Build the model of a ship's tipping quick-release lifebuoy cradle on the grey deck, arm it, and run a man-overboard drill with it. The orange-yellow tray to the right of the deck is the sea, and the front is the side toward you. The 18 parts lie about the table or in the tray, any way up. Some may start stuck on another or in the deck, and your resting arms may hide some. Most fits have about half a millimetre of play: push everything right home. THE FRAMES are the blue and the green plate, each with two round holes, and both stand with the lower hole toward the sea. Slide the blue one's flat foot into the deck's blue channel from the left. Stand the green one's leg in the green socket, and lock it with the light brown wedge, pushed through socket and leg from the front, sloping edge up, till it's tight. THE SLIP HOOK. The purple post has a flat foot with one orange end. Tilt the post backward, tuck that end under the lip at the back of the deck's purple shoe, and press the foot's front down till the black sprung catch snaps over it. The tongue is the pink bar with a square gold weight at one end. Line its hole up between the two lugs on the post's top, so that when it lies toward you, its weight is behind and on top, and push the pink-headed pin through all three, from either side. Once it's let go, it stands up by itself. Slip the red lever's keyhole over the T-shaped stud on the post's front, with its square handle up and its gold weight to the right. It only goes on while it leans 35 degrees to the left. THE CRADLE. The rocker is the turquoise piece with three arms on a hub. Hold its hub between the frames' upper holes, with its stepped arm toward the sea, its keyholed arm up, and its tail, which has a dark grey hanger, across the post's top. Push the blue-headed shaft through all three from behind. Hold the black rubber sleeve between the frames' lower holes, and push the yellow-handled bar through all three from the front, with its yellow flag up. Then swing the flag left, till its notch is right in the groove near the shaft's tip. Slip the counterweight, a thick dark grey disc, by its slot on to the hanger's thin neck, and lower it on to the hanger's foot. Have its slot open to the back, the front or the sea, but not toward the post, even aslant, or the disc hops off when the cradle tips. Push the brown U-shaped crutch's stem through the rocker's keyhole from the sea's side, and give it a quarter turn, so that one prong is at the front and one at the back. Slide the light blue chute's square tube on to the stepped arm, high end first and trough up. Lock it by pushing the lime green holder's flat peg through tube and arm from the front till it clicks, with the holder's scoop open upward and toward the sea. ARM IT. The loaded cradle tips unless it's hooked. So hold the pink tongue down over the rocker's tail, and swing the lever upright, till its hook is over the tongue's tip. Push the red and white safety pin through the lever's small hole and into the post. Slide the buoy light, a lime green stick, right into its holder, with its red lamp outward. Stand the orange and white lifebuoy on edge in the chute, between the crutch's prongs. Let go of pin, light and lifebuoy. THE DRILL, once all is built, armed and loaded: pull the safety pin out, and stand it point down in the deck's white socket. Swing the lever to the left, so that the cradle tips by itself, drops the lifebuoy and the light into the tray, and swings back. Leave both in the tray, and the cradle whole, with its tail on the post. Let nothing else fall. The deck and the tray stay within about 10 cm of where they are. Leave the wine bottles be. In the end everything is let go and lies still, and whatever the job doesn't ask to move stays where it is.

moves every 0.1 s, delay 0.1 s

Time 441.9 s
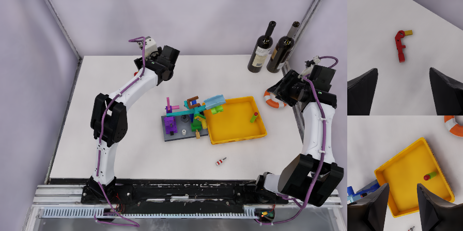C560 R598687386487564575580552469041 L461699426448543574582503557070

L434542514494486517500
L461541516500489512500
L484540518506492508500
L513543521513495503500
L531546523518496499500
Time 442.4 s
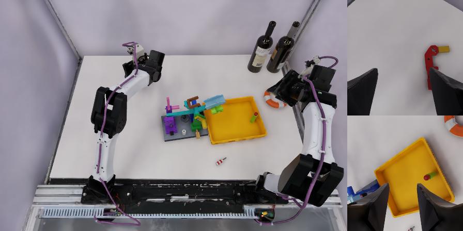C560 R598687386487564575580552469041 L446715432435538565574513566070

L534546520518497498500
L532543516518497497500
L516522511514496497500
L501502508512495498500
L495491505509495499500
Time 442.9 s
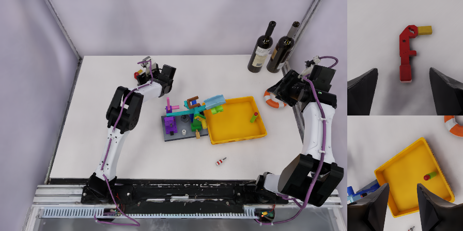C560 R598687386487564575580552469041 L457734436436533569574505567070

L495489504507496500500
L495491502505497500500
L495492501505497501500
L495492501504497501500
L495492500504497501500
